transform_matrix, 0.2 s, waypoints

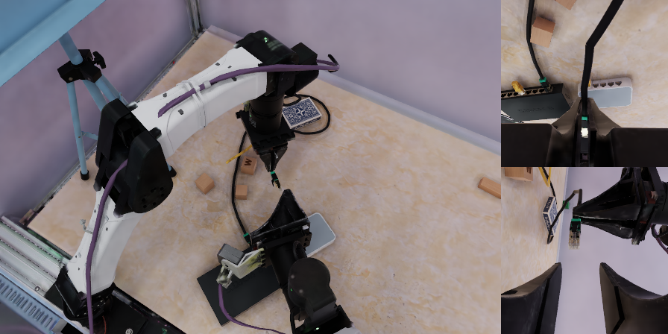R 326 76 135, 65 75 -15, 9 11 99, 39. L 392 146 126, -2 0 -100, 76 -65 -2, 5. Camera 65 -2 762, 41 24 -88, 50 -86 0
right matrix: -0.757 0.095 0.647 0.326 0.654 0.112 0.748 0.076 -0.002 0.989 -0.147 0.135; gripper: 0.039
left matrix: 0.650 0.760 -0.021 0.392 0.760 -0.650 0.003 0.146 -0.011 -0.018 -1.000 0.126; gripper: 0.005

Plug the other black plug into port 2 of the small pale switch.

right matrix: -0.757 0.094 0.646 0.326 0.653 0.114 0.749 0.076 -0.004 0.989 -0.148 0.135; gripper: 0.040
left matrix: 0.652 0.758 -0.019 0.393 0.758 -0.652 0.011 0.145 -0.004 -0.022 -1.000 0.125; gripper: 0.000
